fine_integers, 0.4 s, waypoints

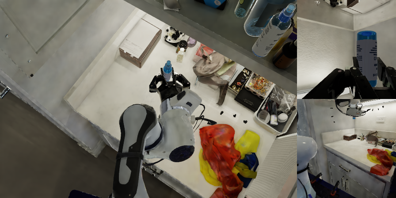R 671 -30 361, 85 30 -43, -33 94 1, 31. Camera 243 -80 1290, 32 9 -94, 26 -96 0
67065,-2966,36098,-3341,19973,2261,3118

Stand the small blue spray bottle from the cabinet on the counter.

66929,-1810,29318,-4593,19657,3035,5
